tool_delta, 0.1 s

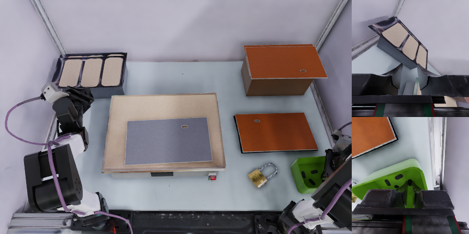R 524 917 327, 10 94 33, 96 -1 -28, 11. L -357 765 596, -24 14 96, 72 -63 27, 42. Camera 937, -1 84 54, 100 2 0

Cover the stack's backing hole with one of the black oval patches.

R496497502502499501489 L503494509497511470499
